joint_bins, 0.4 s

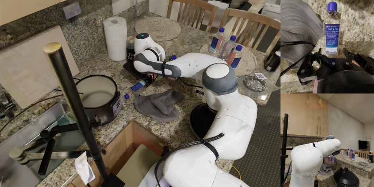R joints 3 77 73 -83 -76 105 95, 456 542 53, 1 -1 -100, 22 98 0, 88. Camera -211 70 890, 53 39 -75, 59 -81 0

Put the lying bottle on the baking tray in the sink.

126 131 131 127 125 126 128 255
